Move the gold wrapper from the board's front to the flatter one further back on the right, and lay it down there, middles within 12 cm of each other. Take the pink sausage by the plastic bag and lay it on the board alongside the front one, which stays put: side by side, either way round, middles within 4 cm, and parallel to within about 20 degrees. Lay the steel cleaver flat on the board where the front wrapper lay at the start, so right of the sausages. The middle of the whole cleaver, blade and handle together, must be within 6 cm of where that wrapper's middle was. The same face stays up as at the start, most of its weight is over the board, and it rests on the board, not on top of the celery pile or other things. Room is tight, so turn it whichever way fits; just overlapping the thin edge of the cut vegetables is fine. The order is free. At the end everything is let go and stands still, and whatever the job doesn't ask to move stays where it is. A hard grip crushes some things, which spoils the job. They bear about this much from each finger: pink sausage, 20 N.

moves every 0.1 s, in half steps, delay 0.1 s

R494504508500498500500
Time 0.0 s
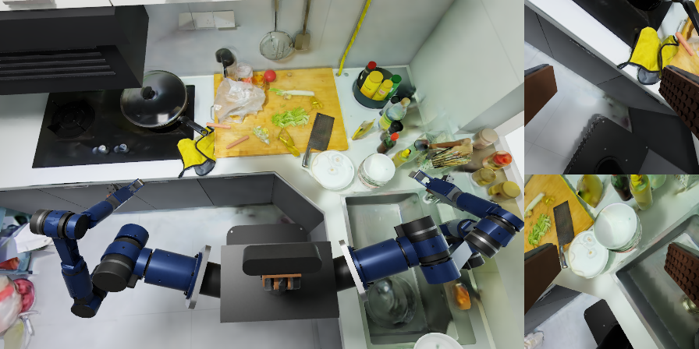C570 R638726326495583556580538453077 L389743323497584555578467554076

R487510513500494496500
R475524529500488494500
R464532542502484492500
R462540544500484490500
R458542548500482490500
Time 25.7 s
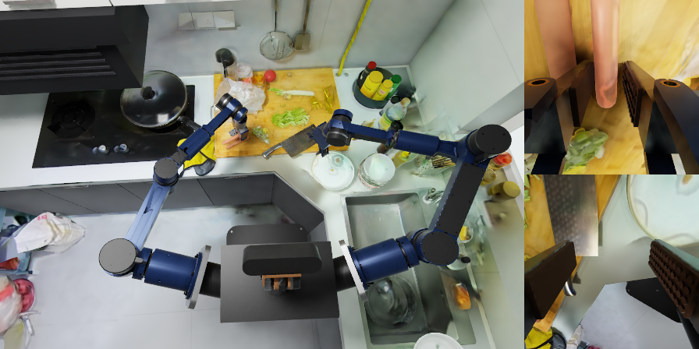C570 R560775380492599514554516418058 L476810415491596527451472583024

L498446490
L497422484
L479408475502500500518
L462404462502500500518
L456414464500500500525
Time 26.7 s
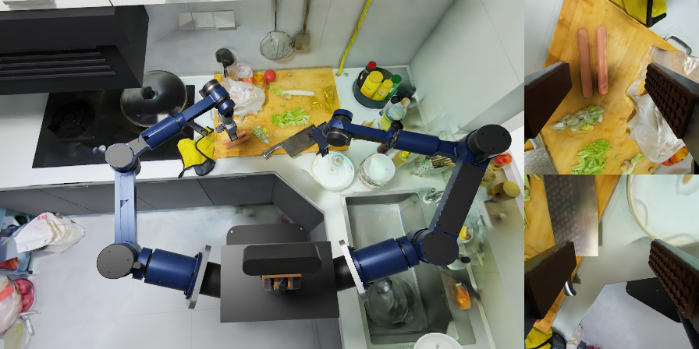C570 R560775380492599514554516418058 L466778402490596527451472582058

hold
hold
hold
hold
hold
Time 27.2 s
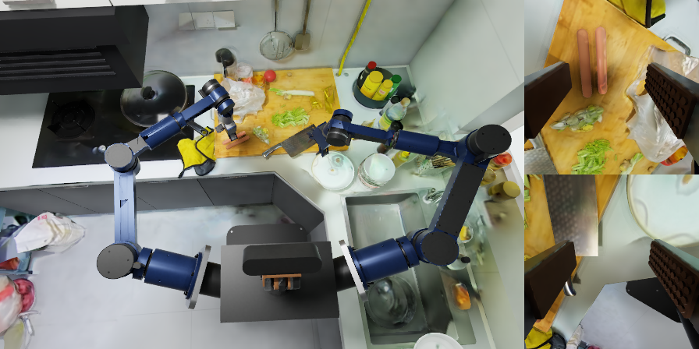C570 R560775380492599514554516418058 L466778402490596527451472582058

hold
hold
hold
hold
hold
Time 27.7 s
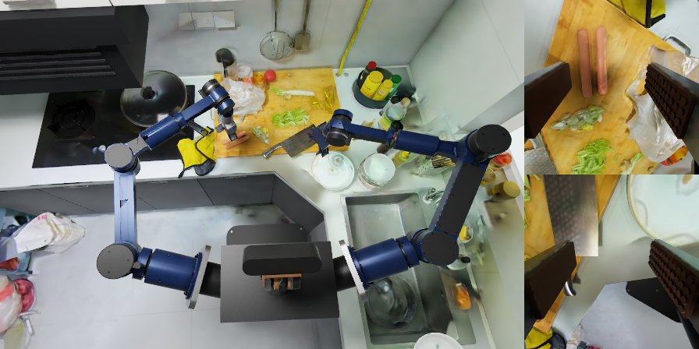C570 R560775380492599514554516418058 L466778402490596527451472582058

hold
hold
hold
hold
hold
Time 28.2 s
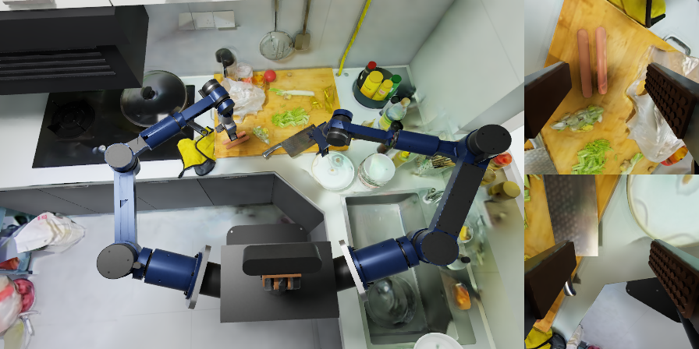C570 R560775380492599514554516418058 L466778402490596527451472582058

done
